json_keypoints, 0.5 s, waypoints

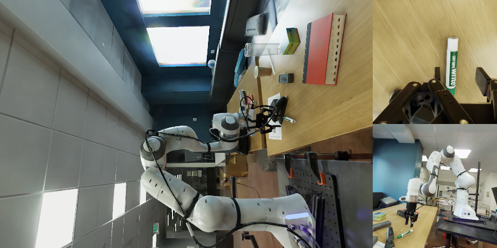R 398 278 68, -1 0 -100, -94 35 0, 51. Camera 208 -823 499, 16 99 5, 0 5 -100
{"arm": {"points": [398.8, 278.7, 188.1, 431.5, 265.5, 67.9, 364.8, 290.8, 68.2]}}

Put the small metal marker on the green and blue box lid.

{"arm": {"points": [403.2, 283.8, 136.1, 436.9, 270.6, 16.1, 369.2, 295.9, 16.1]}}
